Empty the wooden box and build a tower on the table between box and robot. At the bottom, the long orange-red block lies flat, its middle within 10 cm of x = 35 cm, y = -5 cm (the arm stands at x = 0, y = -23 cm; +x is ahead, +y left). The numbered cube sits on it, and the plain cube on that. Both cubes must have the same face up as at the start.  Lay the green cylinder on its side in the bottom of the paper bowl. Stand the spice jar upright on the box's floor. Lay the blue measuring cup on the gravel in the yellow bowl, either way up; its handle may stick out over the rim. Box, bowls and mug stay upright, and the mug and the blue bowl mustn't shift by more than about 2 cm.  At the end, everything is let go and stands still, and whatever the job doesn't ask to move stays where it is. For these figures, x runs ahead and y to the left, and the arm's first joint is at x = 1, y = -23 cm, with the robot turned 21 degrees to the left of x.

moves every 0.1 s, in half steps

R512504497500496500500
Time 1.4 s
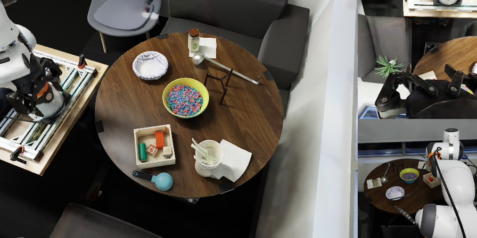C564 R415644332504599487531511594088e310586403

R524506494503494501500
R558514483504484500500
R590522472505476502500
R627528460511468504500
R650532453511462506500
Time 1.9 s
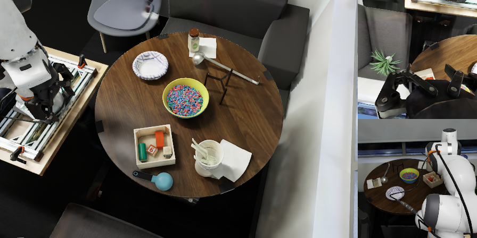C564 R426647329505599489520510597088e318581396

R665536448514460507500
R672538443515458509500
R673542442516458511500
R673544441513458510500
R657560445510462509500
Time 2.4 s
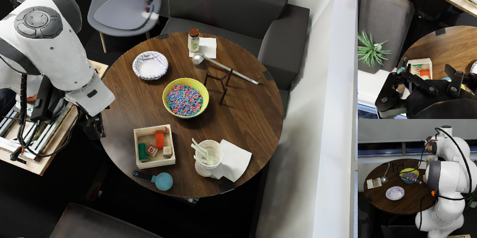C564 R453656322502600497494504600088e346571381

R642574450510466509500
R610588461507476506500
R586596467505486502500
R558590477503492501500
R539580483
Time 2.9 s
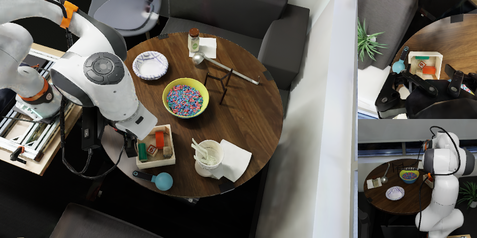C564 R469673317497600499483500599088e369572373

R524554490
R517536493
R511516495
R508506499502498495500
R508500499502498495500
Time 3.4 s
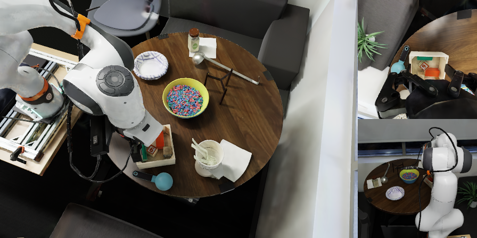C564 R471680316497600499483500598088e374573372

R506500499502498495500
R506500499
R504500500
R512504502
R516508502
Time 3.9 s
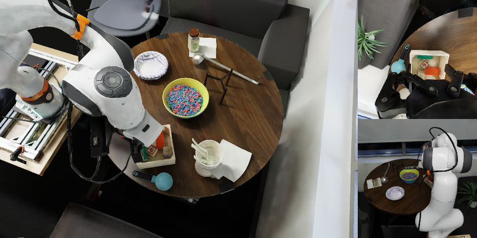C564 R472679316499600500482500598088e374573372

R514508503
R512506502
R508504499
R506502498
R506500498
R506500498
R506500498
R506500498
R503500497
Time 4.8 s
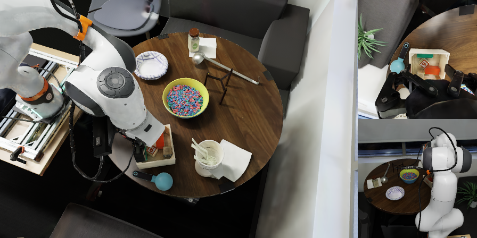C564 R473680316499600500482500598088e375573371

R503498497
hold
hold
hold
hold
hold
